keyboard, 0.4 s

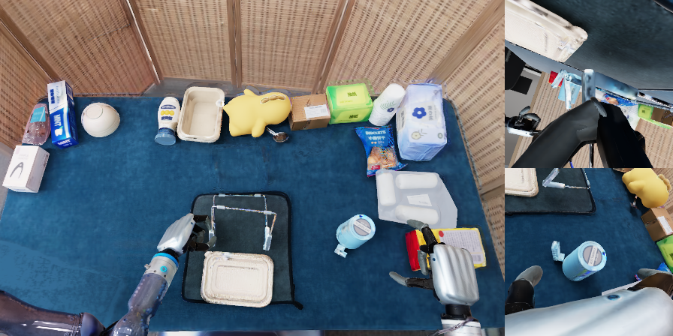R 334 669 83, -51 71 49, 28 -40 87, 105, tips 3 65 142, 0 159 143, -20 74 102, -28 69 77, -43 71 65. L -90 785 133, 90 43 9, -25 34 91, 9, tips -1 98 109, 20 115 138, 28 80 100, 37 74 77, 49 74 66. Camera 864, 1 93 38, 100 -1 0

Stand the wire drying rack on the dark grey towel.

R> x1 L> d5 f8 x9
